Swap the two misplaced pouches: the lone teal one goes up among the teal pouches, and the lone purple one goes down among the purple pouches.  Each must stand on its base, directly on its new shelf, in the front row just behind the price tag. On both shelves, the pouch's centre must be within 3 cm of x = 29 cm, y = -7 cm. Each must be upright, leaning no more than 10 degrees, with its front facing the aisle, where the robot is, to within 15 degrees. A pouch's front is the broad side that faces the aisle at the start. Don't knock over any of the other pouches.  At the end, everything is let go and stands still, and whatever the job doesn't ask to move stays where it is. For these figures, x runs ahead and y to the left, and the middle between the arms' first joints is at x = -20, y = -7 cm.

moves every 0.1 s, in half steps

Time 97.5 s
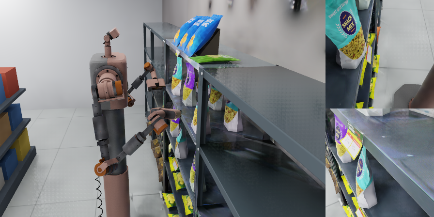C520 R512643634537525590593498462078e432686557 L489666780520546413402501478078e417683815

R497480520507496502500 L497514480485500499500e488520455
R498480520508496499500 L497514480486498496500e490518453
R498482520508496499500 L497514480486498496500
R499482522506496500500 L497514480487498498500
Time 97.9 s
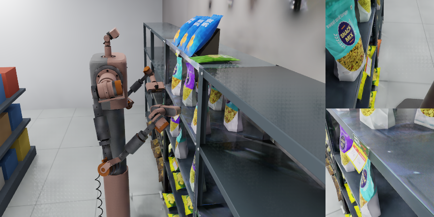C520 R512638638535520592594498465078e435687559 L488669777522537410403502477078e414687808

R502482523506498500500 L502514480487498498500
R502482523508498499500 L502514480486498496500
R499482522509498501500 L501514478486498496500
R501482521507498502500 L501514478487498498500
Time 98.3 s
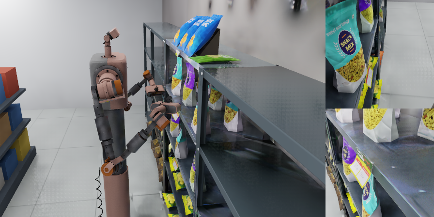C520 R512634642534515593594498466078e438688563 L488672773525528407403502475078e411689801

R504482522506498500500 L503512480487496498500
R502484523506498500500 L506512481489494498500
R502484523506498500500 L507512478489496498500
R504484524506498500500 L507512478489496498500
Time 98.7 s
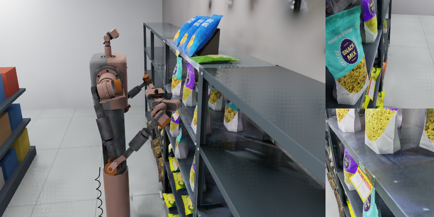C520 R513630647534511594594498466078e441688567 L490674770529520406404502471078e408690794

R504484524506500500500 L507512478489496498500
R504486524 L510510480490496497500
R504486524505500502500 L510510480491494499500
R506486523506500500500 L512510479491494499500
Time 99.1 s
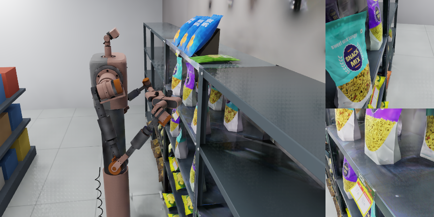C520 R514627651534507594594498466078e444689571 L492677767533513407406501467078e406691788

R507486525506500500500 L512510479490494497500
R506486523 L510508480490494497500
R506486523504500501500 L512508481493494498500e478502493
R507486525506500500500 L514506480493494498500e477502500
